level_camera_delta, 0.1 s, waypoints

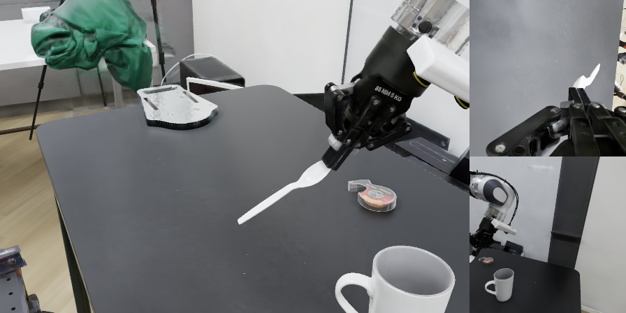R 124 277 527, -48 88 1, -85 -46 -26, 3. Camera 480, 0 46 89, 100 0 0

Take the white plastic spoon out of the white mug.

R470545525492515518497
